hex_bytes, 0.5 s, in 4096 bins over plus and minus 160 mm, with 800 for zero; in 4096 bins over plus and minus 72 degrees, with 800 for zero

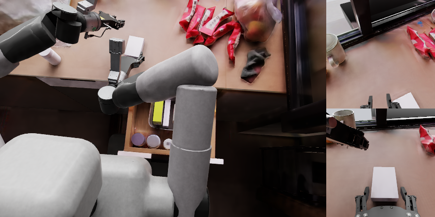R -127 720 384, 17 47 87, 98 2 -20, 70. L -174 661 491, 34 74 58, 85 3 -53, 32. Camera 759, 0 98 22, 100 0 0

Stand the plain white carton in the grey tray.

75D8079197FF7FE7FF000800800800800800800919
